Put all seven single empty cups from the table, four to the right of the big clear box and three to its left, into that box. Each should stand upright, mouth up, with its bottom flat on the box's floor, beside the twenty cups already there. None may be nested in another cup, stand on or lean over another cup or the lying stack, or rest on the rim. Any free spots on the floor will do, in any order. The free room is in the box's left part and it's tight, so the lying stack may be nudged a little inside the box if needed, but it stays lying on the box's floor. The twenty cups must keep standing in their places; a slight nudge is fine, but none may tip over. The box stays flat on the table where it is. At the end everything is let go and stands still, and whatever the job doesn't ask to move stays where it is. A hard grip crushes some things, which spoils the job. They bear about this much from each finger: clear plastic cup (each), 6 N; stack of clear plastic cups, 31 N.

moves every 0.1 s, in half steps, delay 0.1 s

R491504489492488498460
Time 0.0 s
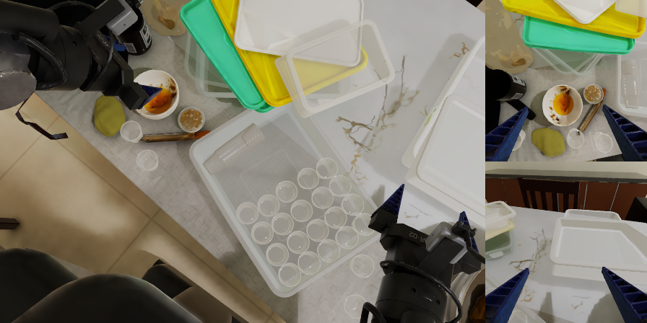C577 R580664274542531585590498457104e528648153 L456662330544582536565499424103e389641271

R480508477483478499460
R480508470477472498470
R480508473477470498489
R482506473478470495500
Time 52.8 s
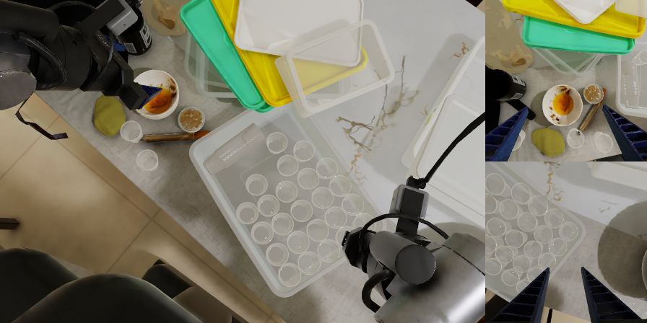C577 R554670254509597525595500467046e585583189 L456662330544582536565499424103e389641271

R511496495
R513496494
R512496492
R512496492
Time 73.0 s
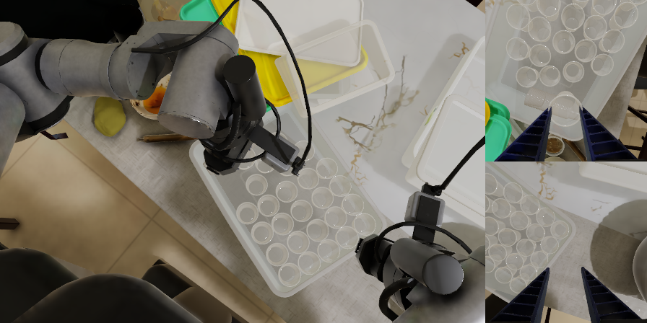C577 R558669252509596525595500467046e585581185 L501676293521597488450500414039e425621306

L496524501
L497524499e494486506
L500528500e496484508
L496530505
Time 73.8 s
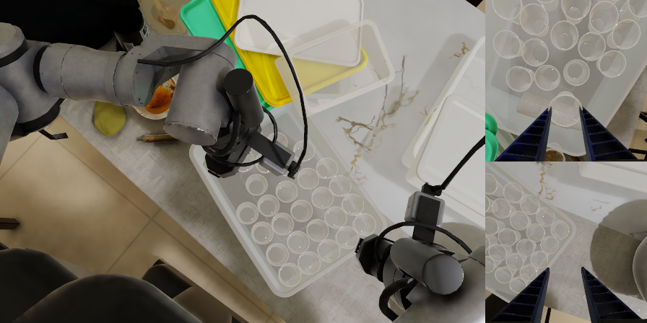C577 R558669252509596525595500467046e585581185 L500687293521597488450500414039e423622306

L499528498
L499528498
L497530499
L497532499
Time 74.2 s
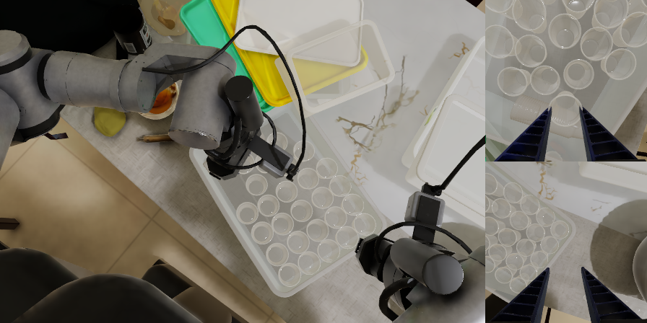C577 R558669252509596525595500467046e585581185 L500692293521597488450500414039e423624304

L499522498
L499518498
L499518498
L499514498498500501508
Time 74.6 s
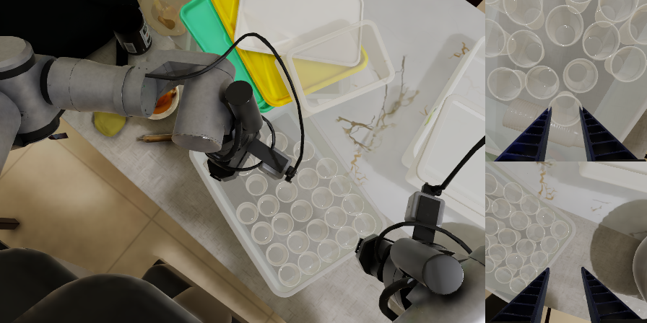C577 R558669252509596525595500467046e585581185 L500696293521597488450500413039e423625303

L499506498498500501508
L499502498500500500505
hold
hold
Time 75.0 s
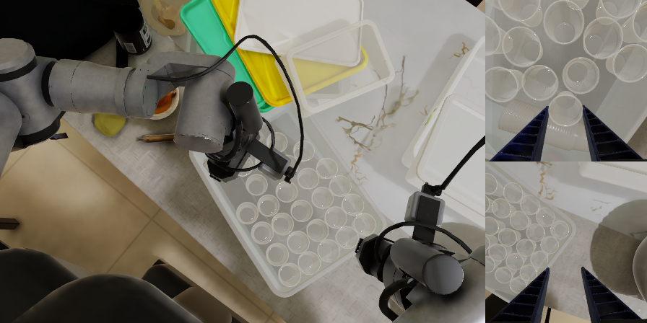C577 R558669252509596525595500467046e585581185 L500697293521597488450500414046e423626303

hold
L500488500500500500514
L502476499500500500514
L501468502500500500508
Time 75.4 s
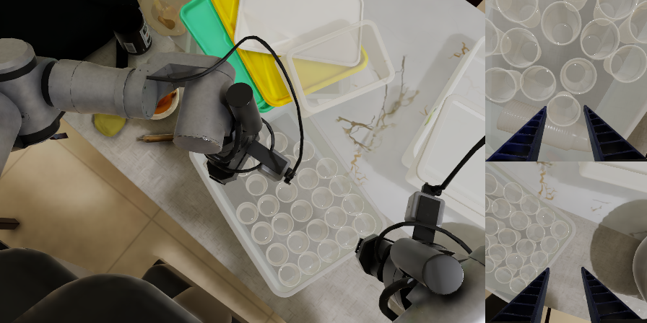C577 R558669252509596525595500467046e585581185 L500695293520597487450499414059e423625303

L502468503
L502474503
L502472503
L501470502
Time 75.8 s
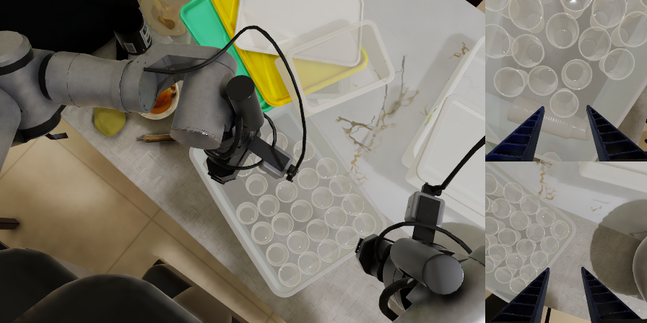C577 R558669252509596525595500467046e585581185 L500690293520597487450499414059e424623305

L502468503
L501468502
L501468502
L502472503
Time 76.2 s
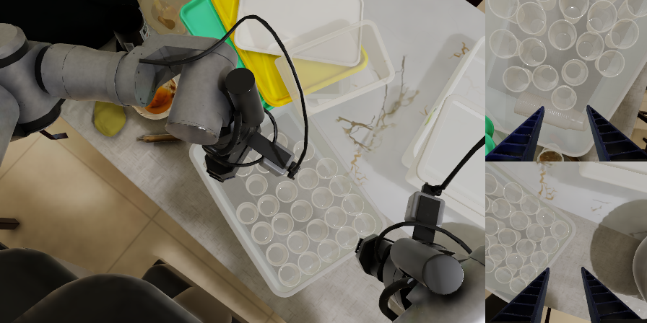C577 R558669252509596525595500467046e585581185 L500684292520597487450499414059e424621306

L502484503
L499494503e499488506
Le499490506
hold
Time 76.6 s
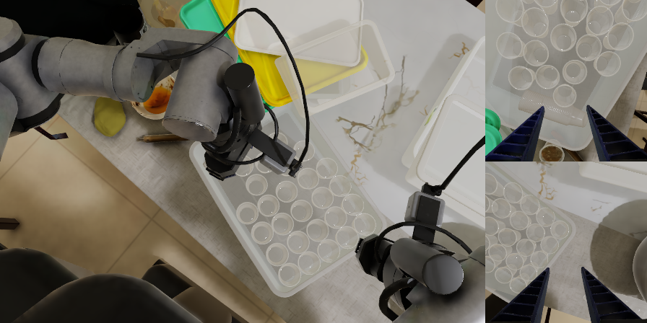C577 R558669252509596525595500467046e585581185 L500682293521597487450499414059e424619307

hold
hold
L502498503502496499500e497502499
L501498509498490497500e489508495
L499498517496480493500e478520488
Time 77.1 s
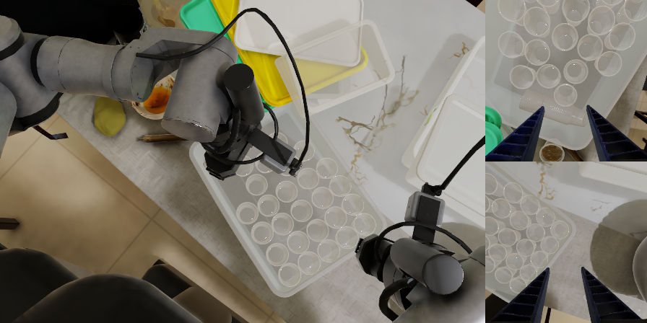C577 R558669252509596525595500467046e585581185 L500682294522597488452500412059e422620306

L494498530492468491500e466528481
L485498543491458489500e456534476
L474502558489448490500e447536470
L455504570490442492500e440538463
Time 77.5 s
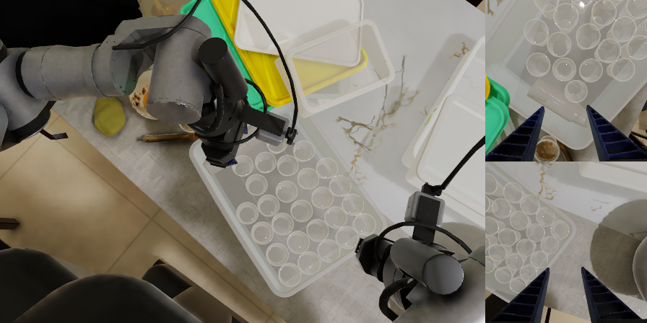C577 R558669252509596525595500467046e585581185 L498681302532594489479496402059e414626302

L433508584491436494500e433536456
L411512590491430494500e427534447
L385516595493426497500e423528441
L362518593496426501500e423520438
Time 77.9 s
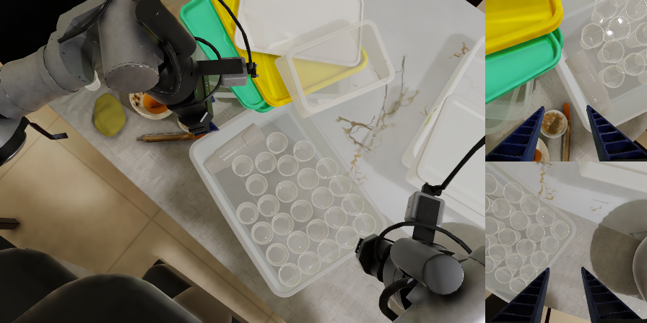C577 R558669252509596525595500467046e585581185 L481683320538593502528491404059e401632292

L344518586498426504500e427512436
L329516574498428508500e429506436
L323510559501432509500e435498437
L327504547504440509500e442494440
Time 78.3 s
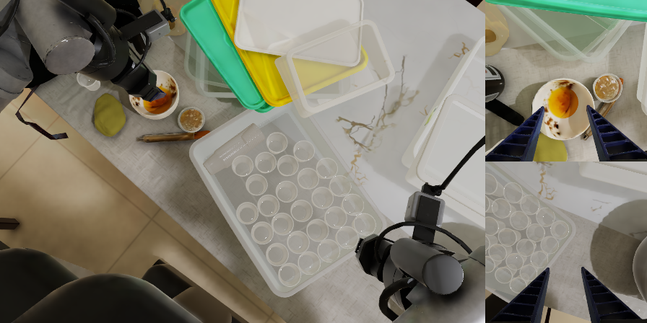C577 R558669252509596525595500467046e585581185 L447686336528594519572492431059e387634280

L342498532504448509500e450490446
L367494520504456509500e463488458
L398494512503468508500e473490470
L438496505501482504500e483494482
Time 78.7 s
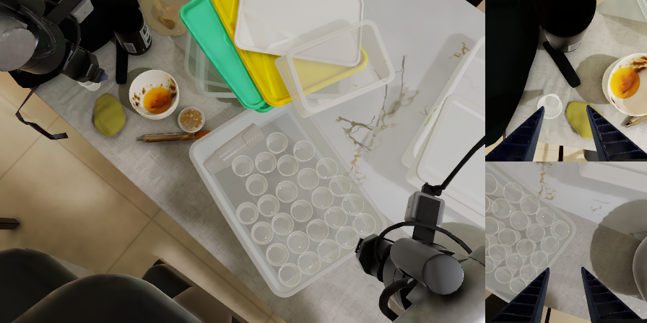C577 R558669252509596525595500467046e585581185 L420685341515595528590499456059e379633271

L474498500499492503500e493498493
L493500500
hold
hold
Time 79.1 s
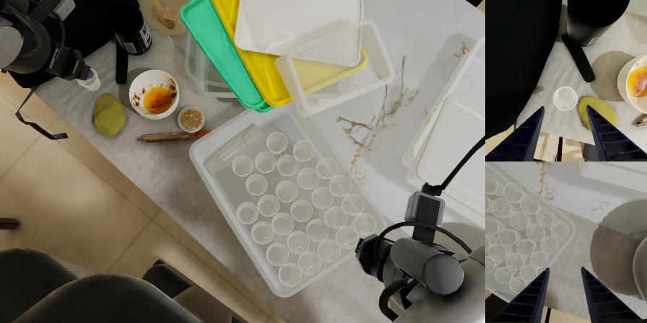C577 R558669252509596525595500467046e585581185 L417685341513595529591500459059e378632269

hold
L498514501e501504494
L501540502e507512488
L503548498e507516486
L501530494e503510491
L499510496
